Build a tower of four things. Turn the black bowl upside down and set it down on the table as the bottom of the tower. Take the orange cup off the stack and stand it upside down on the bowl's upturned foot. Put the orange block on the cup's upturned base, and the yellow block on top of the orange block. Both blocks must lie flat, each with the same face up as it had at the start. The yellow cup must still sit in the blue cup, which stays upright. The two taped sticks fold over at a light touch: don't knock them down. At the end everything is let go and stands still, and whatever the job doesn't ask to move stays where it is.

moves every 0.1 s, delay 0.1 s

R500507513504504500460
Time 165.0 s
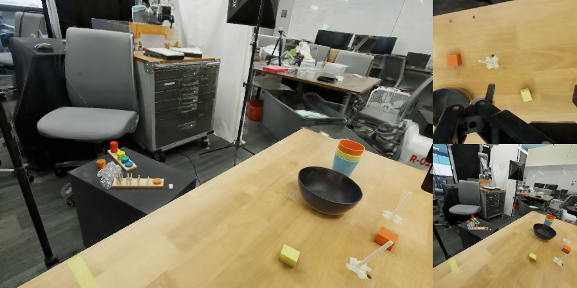C527 R570534302518598506423518439087e650423238

R500514526509508501460
R500520539513512501460
R501525545514514501468
R500524542513513501477
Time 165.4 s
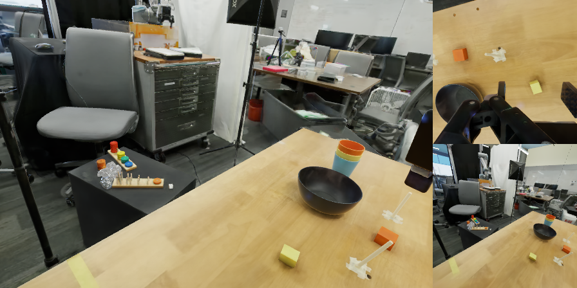C527 R570537309518598513419522446062e649423239

R499524542513513501486
R498524543514513501495
R497521539513512501500
R496522541513513501500
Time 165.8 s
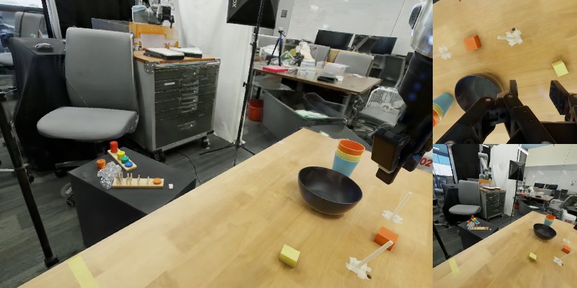C527 R572544321520595523413528460043e643423245

R495522544514514502500
R493520542513513502500
R493521544513513502500
R493522546513513502500
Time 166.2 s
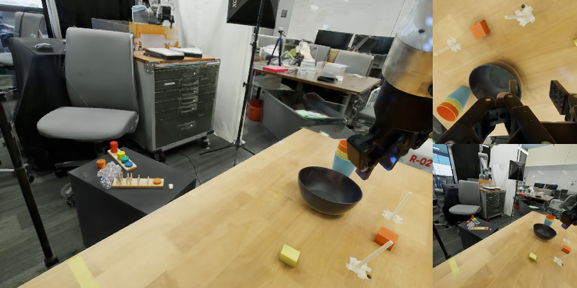C527 R573550332524591534408533476043e638425253

R492521544512512502500
R493523546513513503500
R493524548513513503500
R494522545512512503500
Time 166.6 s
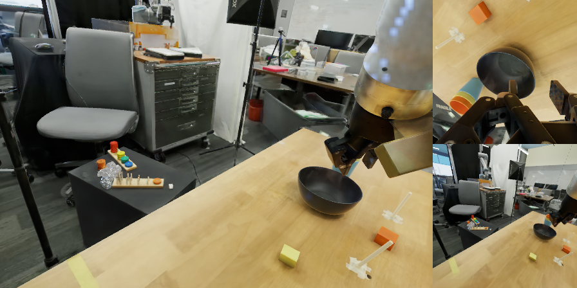C527 R572556343528586542406534492043e632428262

R494523546513513502500
R494523548514514502500
R495521545513513501500
R496522546514513500500
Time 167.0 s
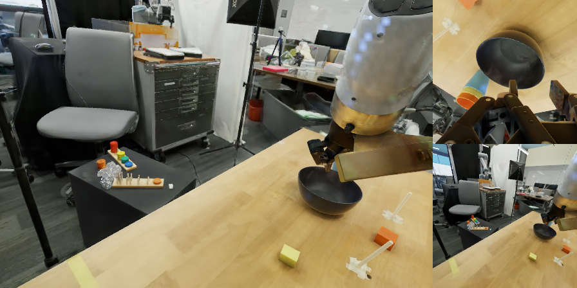C527 R572562354531581549405531508043e627433271

R496521547515514499500
R496519544514513499500
R495520545515513499500
R495521548516514499500
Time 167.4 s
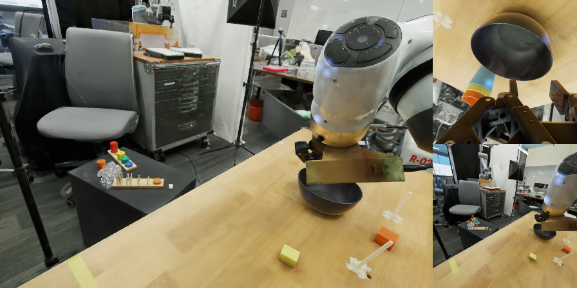C527 R573569366537575555407528524043e620440279

R495519545515513499500
R495520546515513499500
R495519545515512500500
R496516542514511499500
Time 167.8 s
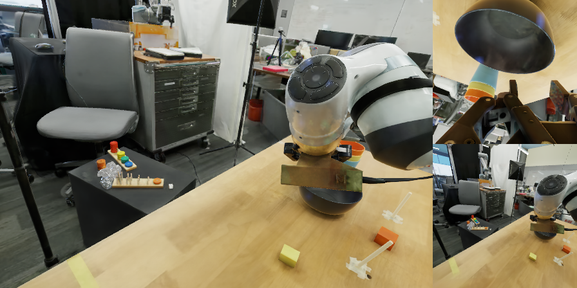C527 R573575377544568559411523539043e613448286

R496512534512509499500
R496509530510508499500
R495507526509507499500
R496504524508506499500
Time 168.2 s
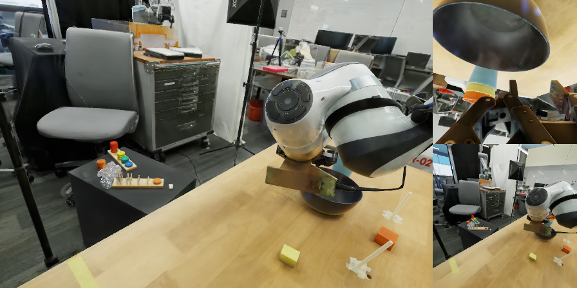C527 R573580385549563560415518549043e608456291

R497503521508505498500
R498503518507504498500
R498502516506504498500
R497502516506503498500
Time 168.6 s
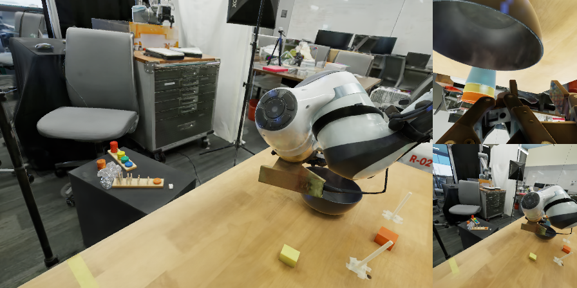C527 R573582390551560561417516554043e605461293

R498501516506503498500
R498500514506503498500
R498499511505502498500
R498498508504502498500
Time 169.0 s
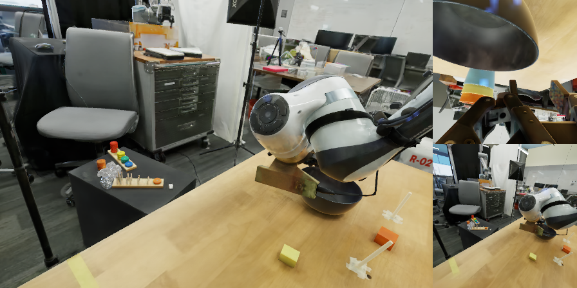C527 R573583392553559561419514556043e604464294

R498496507503501498500
R499495506503501498500
R499495506503501498500
R499497504
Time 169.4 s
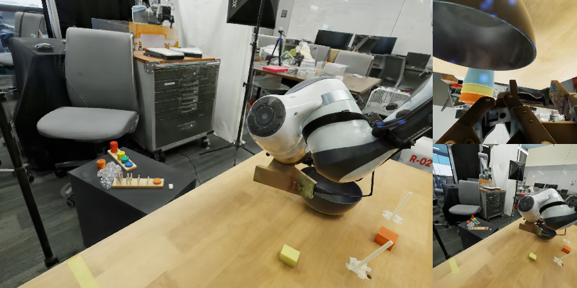C527 R572583393554557562419514557043e603465294

R499499503
hold
hold
hold
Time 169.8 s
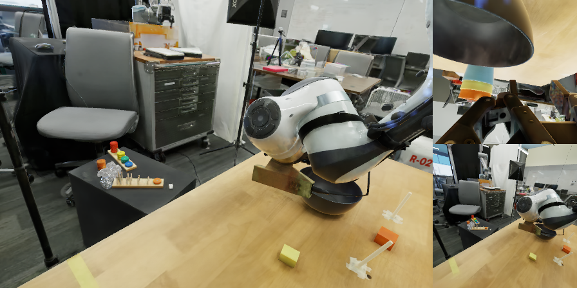C527 R572583394555556563420514558043e602466294

hold
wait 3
R503504502503500498500
R506509504506500495500
R509516506508500493500
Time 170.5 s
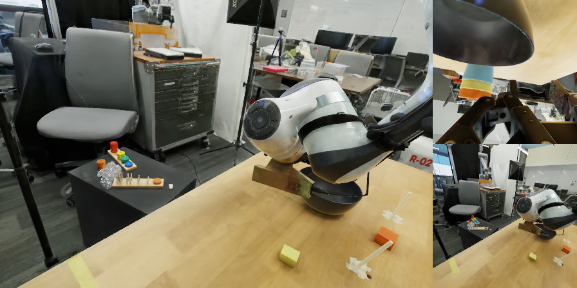C527 R572583395555554563420514558043e602467294

R508520507508500492500
R505519507507500493500
R502517506505500496500
R500513505504500498500
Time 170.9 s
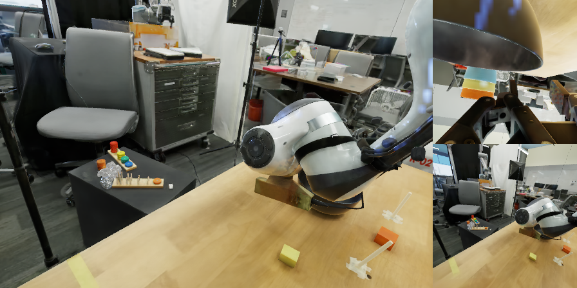C527 R575588396559545567421515559043e598472294

R499510504
R499509503
R500509503
R500510502
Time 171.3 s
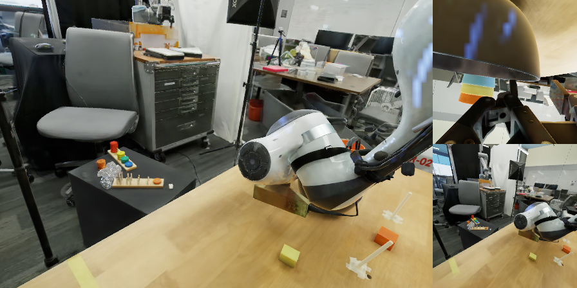C527 R575591397559543568421514560043e597476295

R500509502501500499500
R500506501
R499504501
R499502501
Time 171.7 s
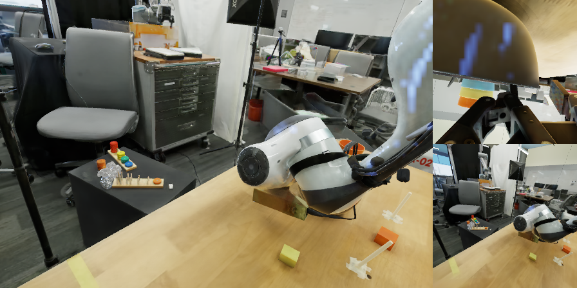C527 R576593397559542568421514560043e596478295

hold
hold
R500501500500500499460
R500500500500500500460
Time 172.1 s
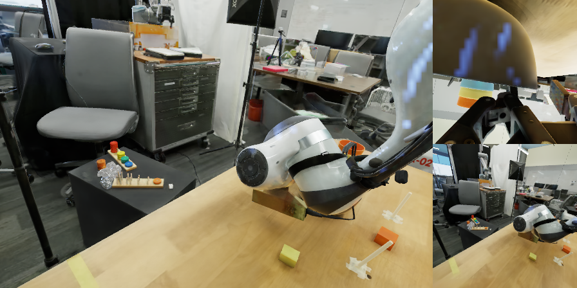C527 R575593397560542569421514560042e596479295

R500500500499500500460
R500500500499500500468
R501500500499500500477
R501500500499500500486
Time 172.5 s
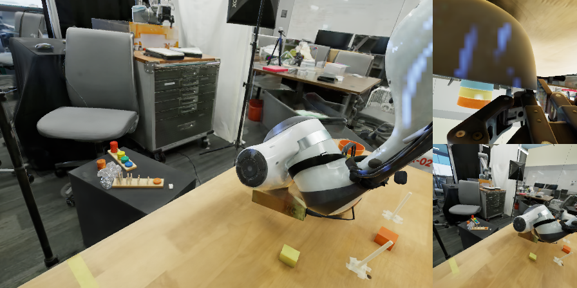C527 R575593397560541569421514560009e596479295

R501500499499500500495
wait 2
R500483498501500498500
R500466497502500495496
R496455488502501488496
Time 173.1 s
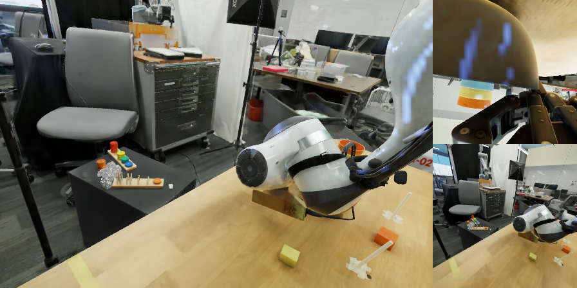C527 R575592397560541569421515560004e595479294

R491449478502502482496
R492462478485494469496
R494477482470487460496
R500488491471488467496
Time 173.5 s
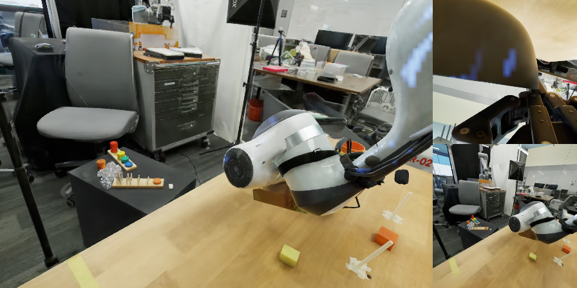C527 R573582393565531570424534556004e593477291

R506492497465486463496
R507493499460485459496
R506493499467488466496
R505493498463486462496
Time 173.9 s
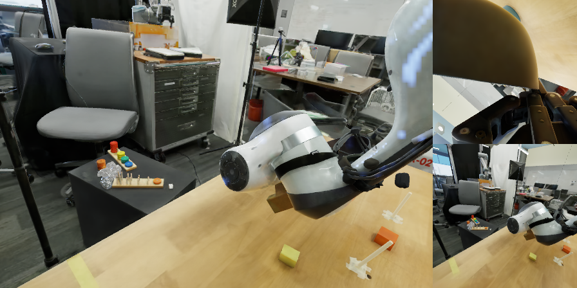C527 R572581392566529570439575526004e592477290

R504494498460484459496
R503494497467487467496
R503494498463486463496
R503494498460484459496
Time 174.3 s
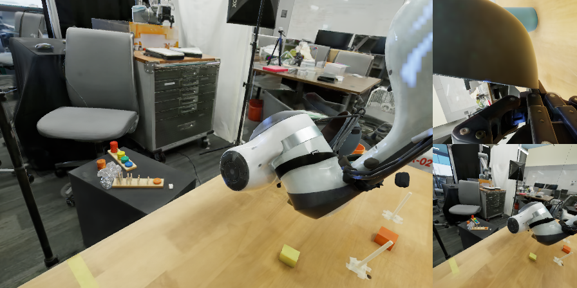C527 R573581392566529569472595487004e592477290

R503493499467487466497
R502493499463485463497
R502493500460483460497
R501493500468487467497
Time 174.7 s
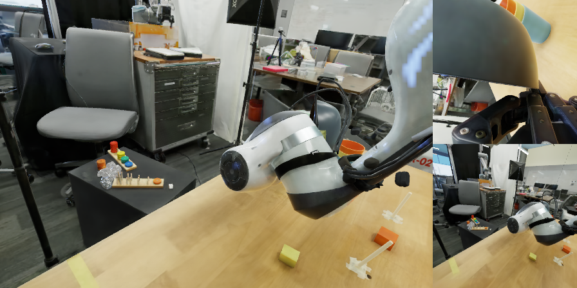C527 R573581392567529569513586451004e593477291

R501492500464485464497
R501492501461483460497
R500492501468486468497
R501491502465485464497
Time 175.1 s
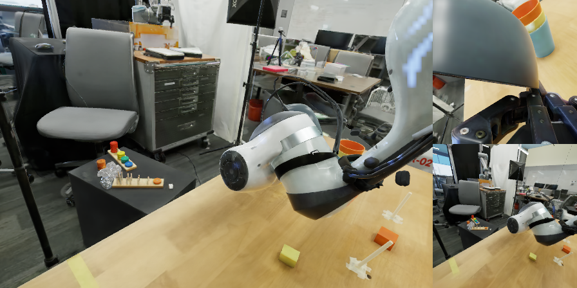C527 R573581391567529568550550429003e593477291

R501491502461483460497
R500491502469486468497
R495493491476493476497
R490495479482499481497
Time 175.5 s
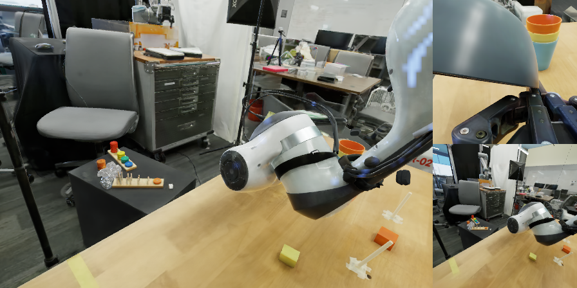C527 R573581391567529568571502429003e593477291

R485498469484503482497
R482502463484506482497
R481504462485506482497
R481505464486506483497
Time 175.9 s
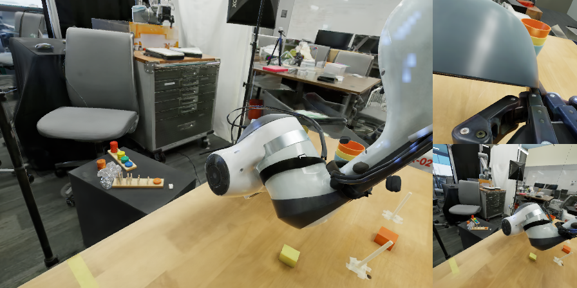C527 R570580383573527563568475431003e591479290

R486504475490505488497
R488506481492505490497
R491507485494505491497
R493507487495505492497
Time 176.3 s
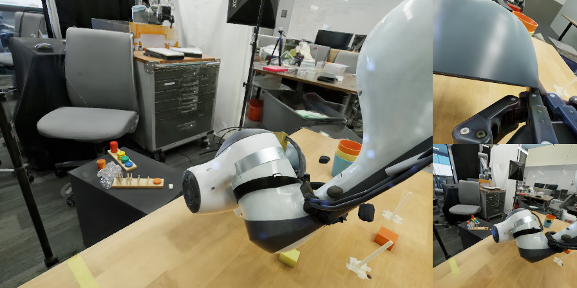C527 R566582374578523558561457434003e587486287

R494509491497505495497
R495510494499504497497
R496509497500503499497
R497507498500503499497
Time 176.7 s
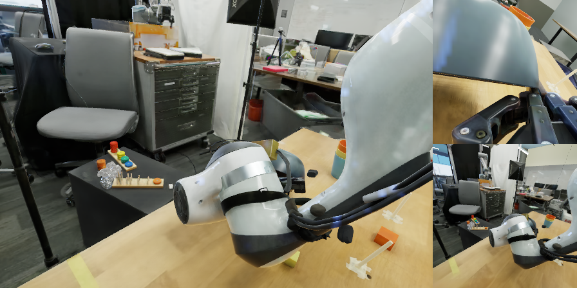C527 R565586371581520555557451434003e585492287

R497506498501503499497
R497505498501503499497
R496505498
R497504498
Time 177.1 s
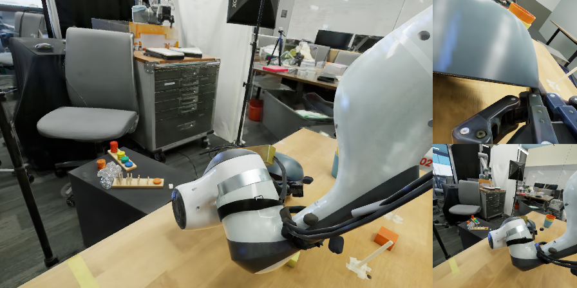C527 R565588371582519554556450434003e584496286

R497504499
R498503499
R498503499
R498503499
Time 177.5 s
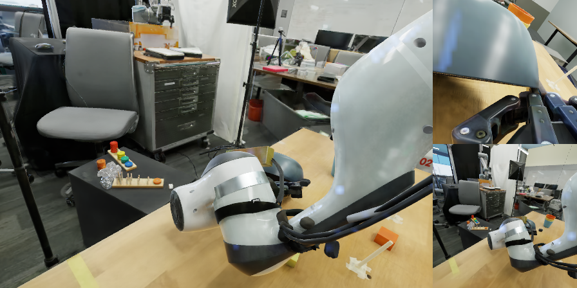C527 R565588371582518554555450433003e584497286

R498503499
R499503499
R499503499
R499503499
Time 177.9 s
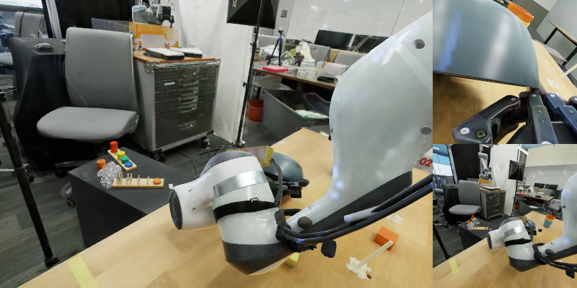C527 R564589371583518553555451432003e584498286

R500502500
hold
hold
hold
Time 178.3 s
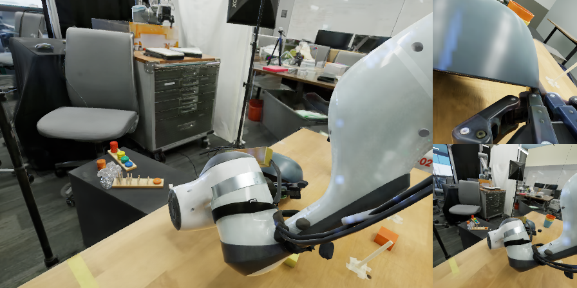C527 R564589371583519553555451432003e584499286

R500501500500500501514
R500502500501500502508
R499504499502501503519
R497504500503501505511
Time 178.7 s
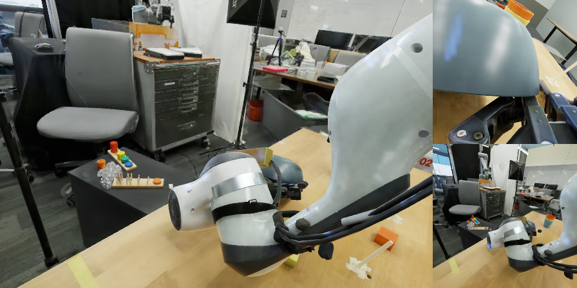C527 R564590370583519553554450432013e584499286

R495505500505501507521
R493506500506502509513
R492508498507502510523
R492510498508503511515
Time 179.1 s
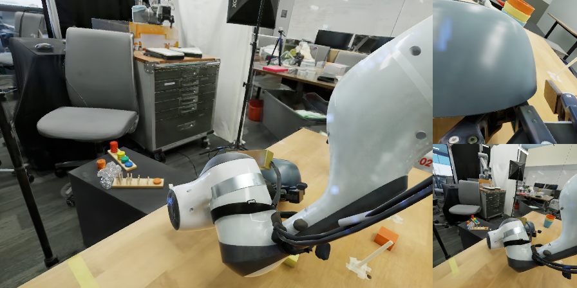C527 R564591370583521552555454431033e584500286

R491512496509503513523
R489514496510504514519
R488515495511504515511
R488516495511505516500
